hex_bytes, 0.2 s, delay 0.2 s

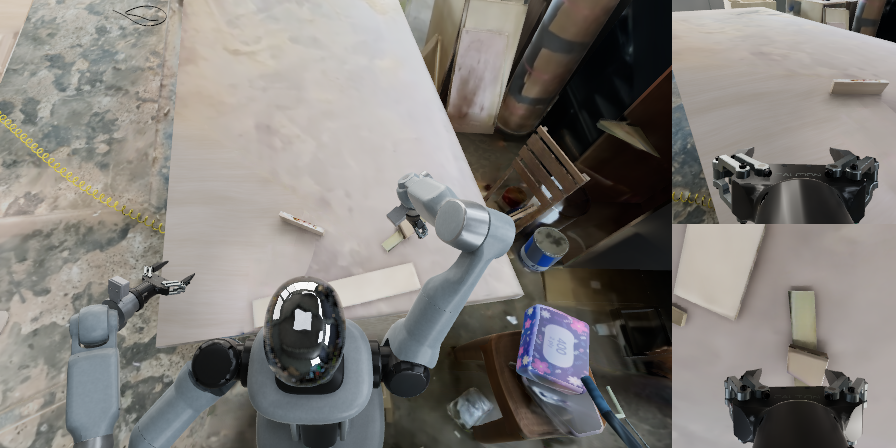R 284 1129 571, 17 98 10, -59 3 81, 88. L -470 1057 394, 35 59 73, 91 -3 -42, 101. Camera 1996, 1 89 46, 100 -1 0

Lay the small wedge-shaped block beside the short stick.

7EB854815816807877211800800800800800800000
